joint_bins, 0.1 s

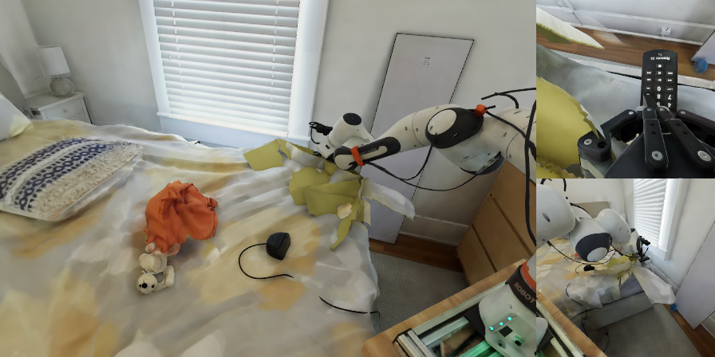R joints -22 87 32 -49 -60 154 -130, 866 -68 31, 49 -7 -87, -43 -88 -18, 0. Camera -68 646 712, 75 -35 -56, -40 -91 4

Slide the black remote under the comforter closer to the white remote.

127 126 131 126 130 122 125 1
